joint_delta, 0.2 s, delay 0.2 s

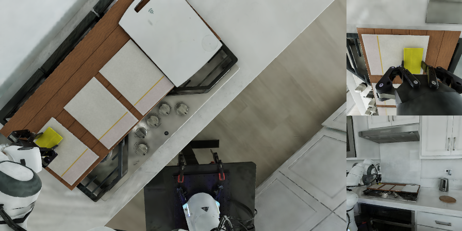R joints 36 38 24 -72 -15 106 105, 446 572 85, -2 0 -100, 73 69 -1, 58. Camera 620 157 759, -16 -4 -99, -5 -100 4

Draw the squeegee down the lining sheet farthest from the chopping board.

R513517494513486507520490
